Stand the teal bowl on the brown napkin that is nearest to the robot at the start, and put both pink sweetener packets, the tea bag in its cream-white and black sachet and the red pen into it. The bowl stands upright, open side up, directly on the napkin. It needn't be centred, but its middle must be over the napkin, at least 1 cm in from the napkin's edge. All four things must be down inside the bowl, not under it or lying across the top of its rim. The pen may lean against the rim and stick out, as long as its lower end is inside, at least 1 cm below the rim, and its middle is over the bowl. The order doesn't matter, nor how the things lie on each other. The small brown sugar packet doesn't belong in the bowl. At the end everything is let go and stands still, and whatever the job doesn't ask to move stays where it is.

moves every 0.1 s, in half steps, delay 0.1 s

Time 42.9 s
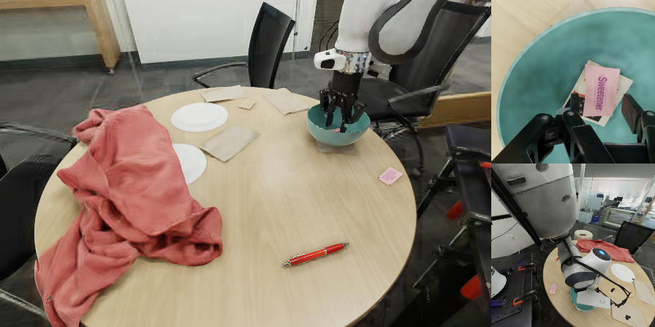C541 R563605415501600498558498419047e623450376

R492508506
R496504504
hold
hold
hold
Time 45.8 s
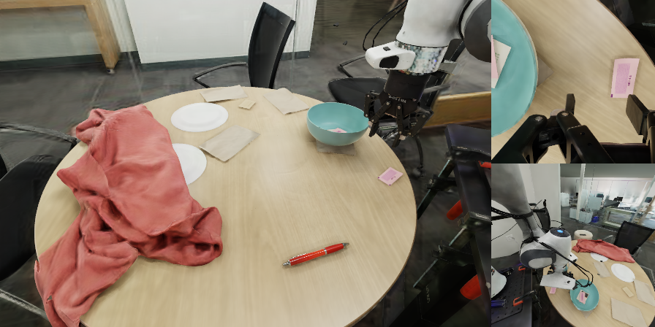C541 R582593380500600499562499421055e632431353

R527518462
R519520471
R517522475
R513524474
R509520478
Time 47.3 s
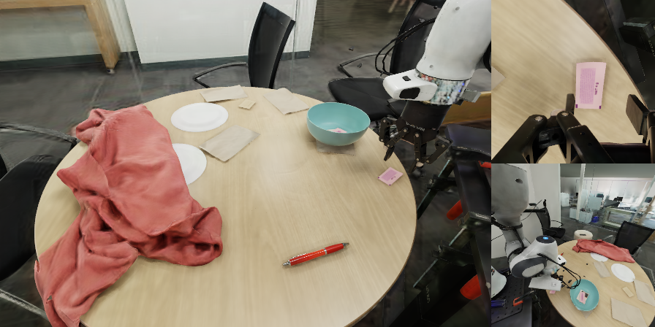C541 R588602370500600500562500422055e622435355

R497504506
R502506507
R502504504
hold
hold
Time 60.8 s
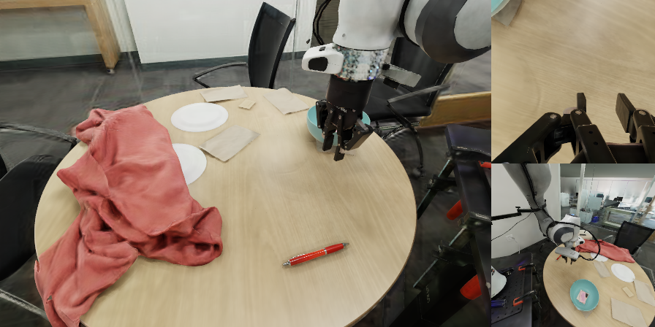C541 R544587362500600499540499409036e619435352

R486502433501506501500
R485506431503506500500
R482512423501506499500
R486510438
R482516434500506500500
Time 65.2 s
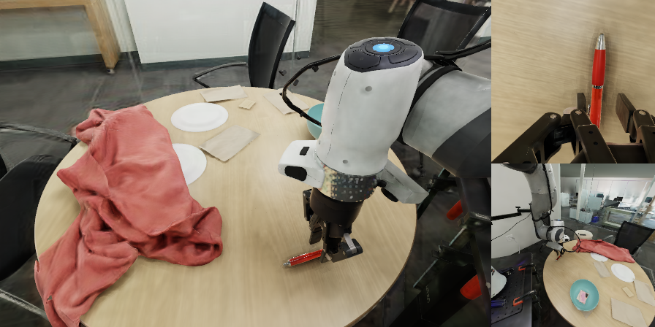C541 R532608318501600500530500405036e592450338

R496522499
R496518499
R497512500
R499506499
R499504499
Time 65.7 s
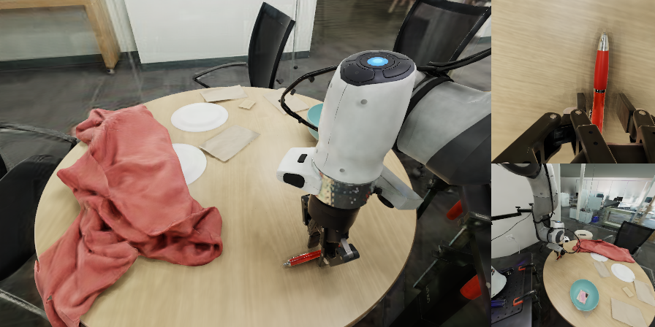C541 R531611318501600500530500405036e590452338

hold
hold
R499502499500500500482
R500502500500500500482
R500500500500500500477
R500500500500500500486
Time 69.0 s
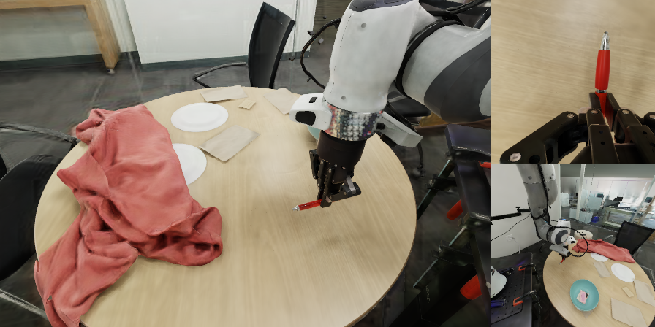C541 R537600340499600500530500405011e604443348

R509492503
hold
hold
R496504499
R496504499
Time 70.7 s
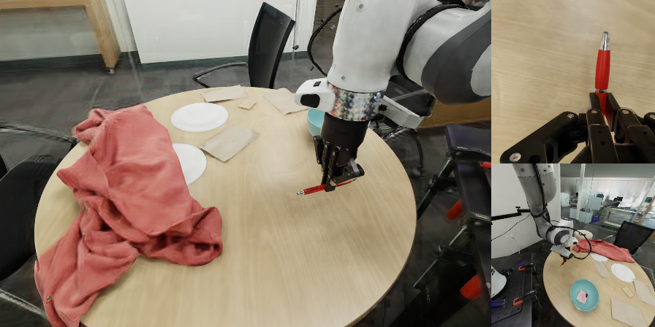C541 R541596350500600499530499405011e609440350

R540460578
R543460578
R544460582
R544462585
R543462583
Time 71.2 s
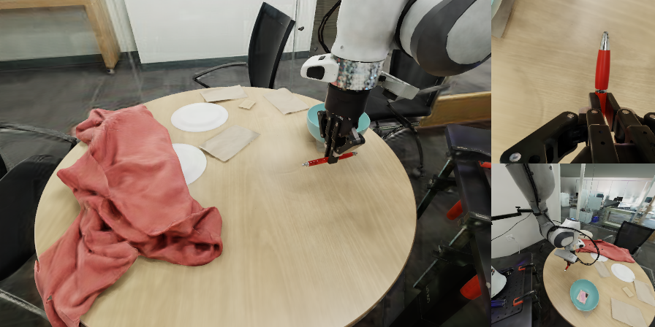C541 R546592366500600499530499405011e617437354

R543466583
R541468585
R540470583
R536472588
R532474589
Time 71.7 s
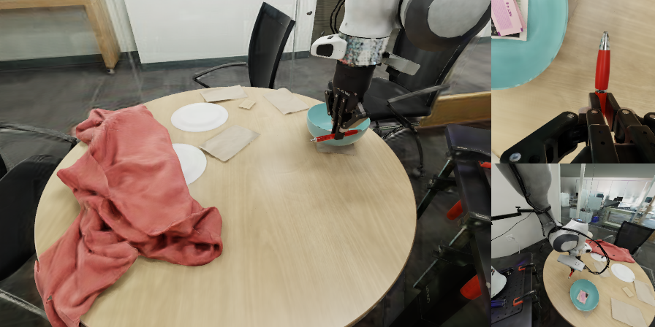C541 R553588382500600499530499405011e624435356

R529478592
R528484594
R526492595
R526500595
R523520593
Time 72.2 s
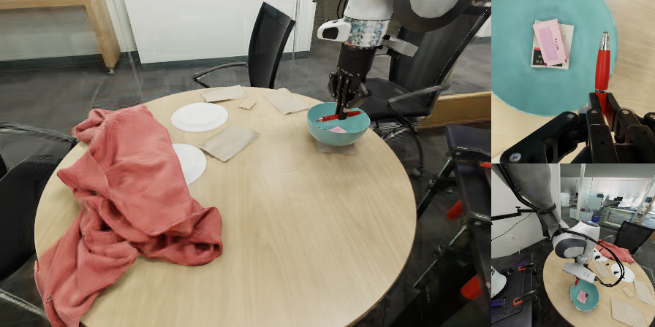C541 R559584399500600500531500405011e628435359

R520540590
R517550581
R512562563
R506566549
R500564535
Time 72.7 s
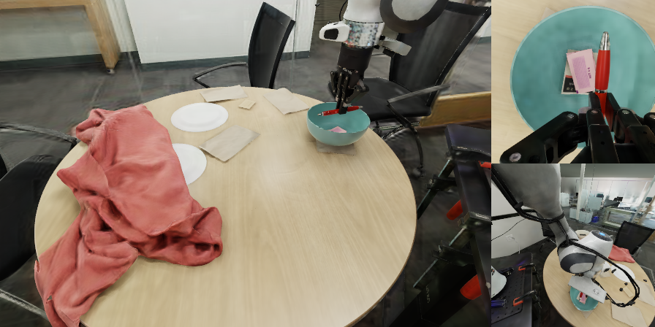C541 R564590412500600499530499404011e628440367

R495548526
R492542520
R489536517
R491532516507498501490
R489530515507500501490
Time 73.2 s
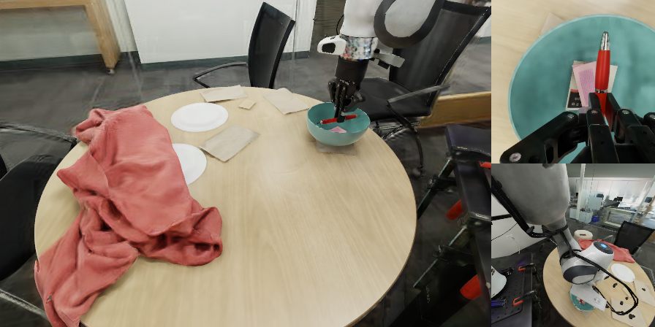C541 R564598415500600497530497405011e627445373

R492524514
R492524514
R492524514
R493526513
R493524513
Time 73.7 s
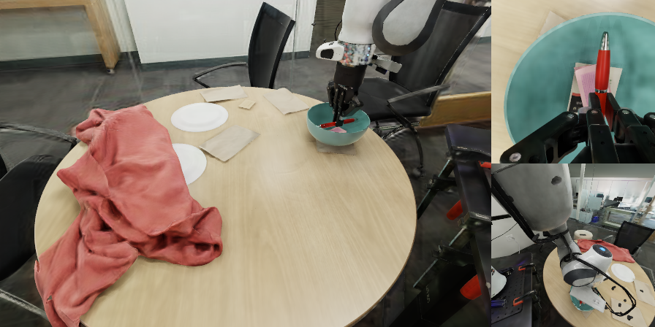C541 R564601415500600498531498405011e625447374

R493520513506500500521
R493514513506500500521
R493510513506500500521
R493508513507500501512
R495508512506500500500
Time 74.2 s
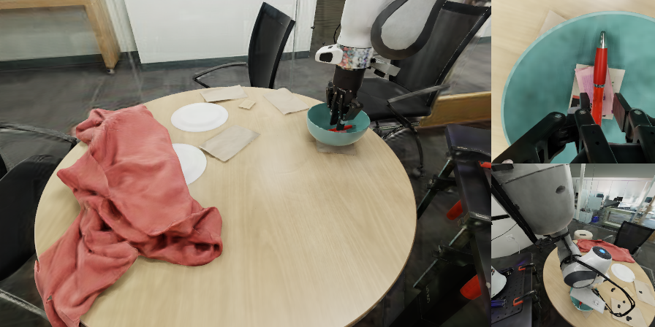C541 R564603415500600498531498405031e624449376

R495508509
R496506504
R497504503
hold
hold
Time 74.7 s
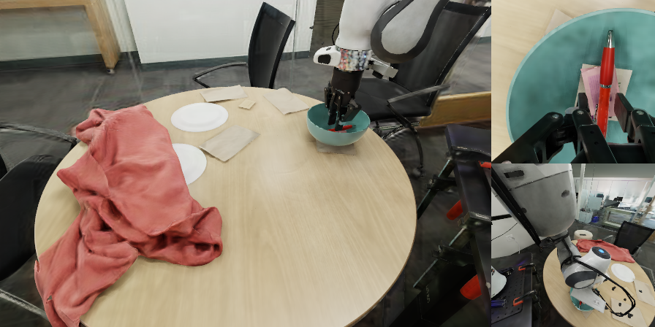C541 R563604416501600500531500405032e624449376

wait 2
R500476500
R500454500
R503418497
R508384491
R525358479497500497540
R541342464497498497540
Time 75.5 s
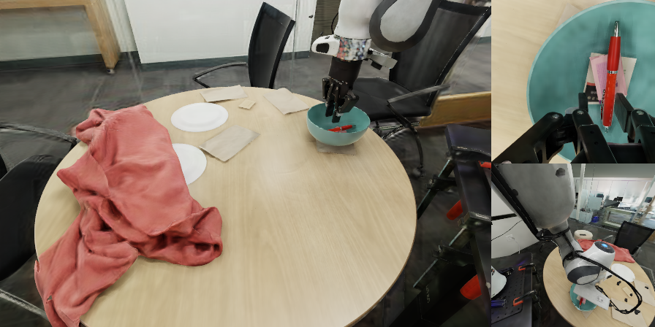C541 R560596418499600501530502405034e626445372

R560348447497498497540
R574358432497498494540
R570402439497496494535
R559442451498496493526
R545474463497496494517
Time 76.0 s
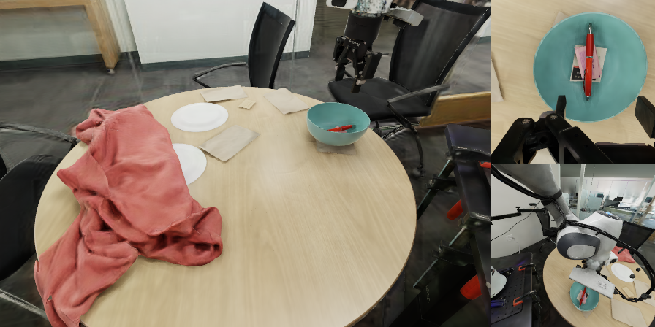C541 R564572414498600502529502404076e634432356

R534492472496498496508
R526496478494498497500
R523496481494498497500
R519492485
R512490490
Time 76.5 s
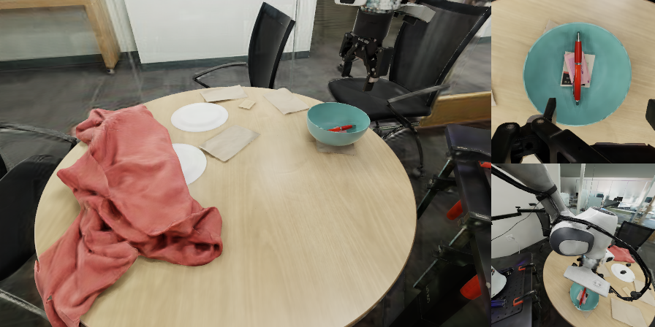C541 R568571411499600500530501405088e635430351

R505492494
R501494499
R500498500
hold
hold
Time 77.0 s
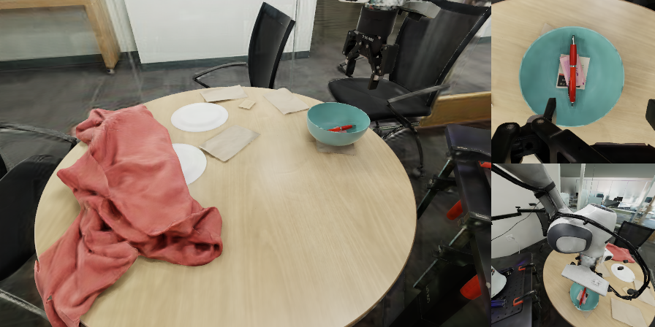C541 R569570410500600500531500405088e636429349

R499504501
R499504501
R499504501
R499504501
R497504500
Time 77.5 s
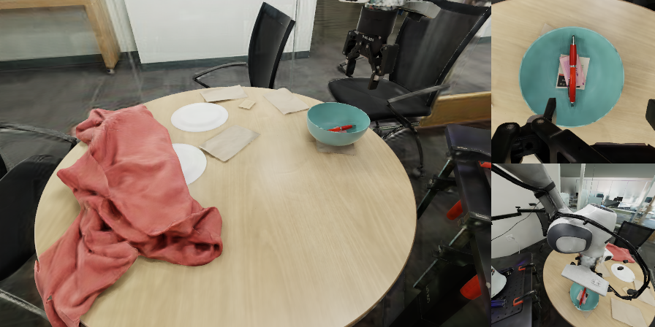C541 R569570410500600500531500405088e636429349

R497504500
R497504500
R496502502
R496502502
R497502503
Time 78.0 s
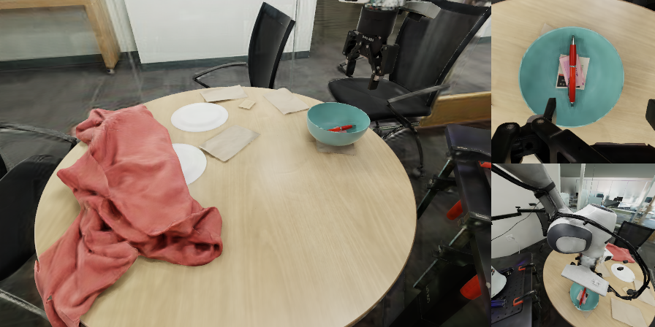C541 R570570410500600500531500405088e636429349

R497502503
R497500503
R497500503
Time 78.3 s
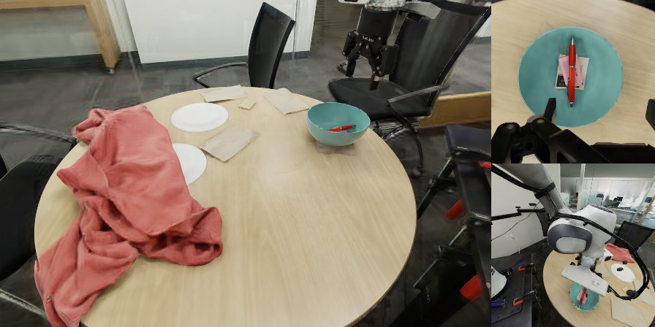C541 R570570410501600500531500405088e635429349

R496500504
R496500504
R496500504
done
